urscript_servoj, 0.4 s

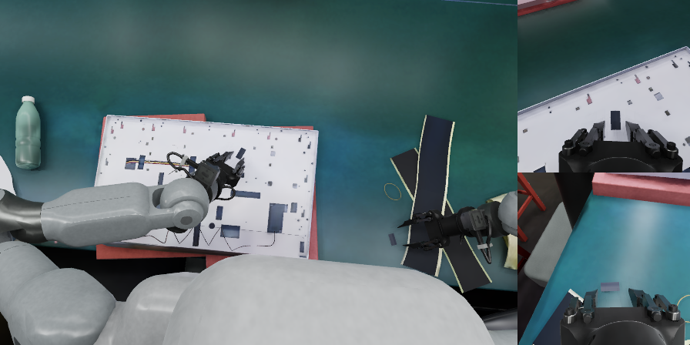R joints 74 10 -160 94 17 31 -42, 218 -378 37, -16 49 -86, 95 31 0, 48. L joints 23 -36 55 -125 -79 24 -55, 376 78 98, 60 -26 -76, -43 -90 -3, 32. Camera 115 -2 1073, 22 2 -97, 9 -100 0
servoj([1.2915, 0.1775, -2.7936, 1.6400, 0.3036, 0.5401, -0.7320]) # right
rq_move(119) # right
servoj([0.3974, -0.6207, 0.9524, -2.1868, -1.3862, 0.4158, -0.9562]) # left
rq_move(163) # left

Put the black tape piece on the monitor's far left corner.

rq_move(117) # right
servoj([0.3693, -0.6346, 0.9849, -2.1665, -1.3875, 0.4032, -0.9471]) # left
